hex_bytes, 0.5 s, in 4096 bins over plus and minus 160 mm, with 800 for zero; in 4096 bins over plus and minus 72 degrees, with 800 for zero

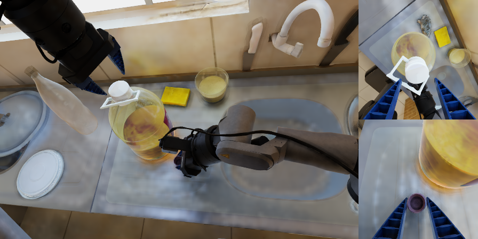R -144 664 218, -64 77 7, 11 0 99, 35. L -235 357 318, 1 100 10, 63 -8 77, 60. Camera 706, -19 86 48, 98 21 0

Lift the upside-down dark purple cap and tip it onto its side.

800800800800800800FFF8197E77777C0839800032
